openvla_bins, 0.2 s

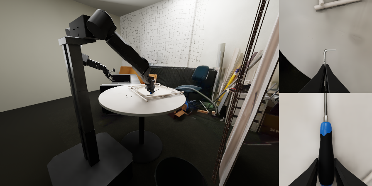R 142 -9 1240, 27 68 68, 83 18 -52, 29. L -351 -167 1358, 48 80 36, 21 29 -93, 3. Camera 409, 0 -95 -31

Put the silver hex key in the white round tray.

127 128 128 129 128 128 108 128 128 128 128 128 128 0
